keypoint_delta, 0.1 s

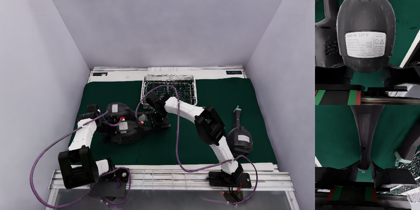R -2 929 445, -20 97 -12, -25 7 97, 39. L -273 898 388, 48 86 18, 19 10 -98, 73. Camera 964, -3 84 54, 100 4 0

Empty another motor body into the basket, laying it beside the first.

R500500500490502538510497462 L500500500492495540507503460
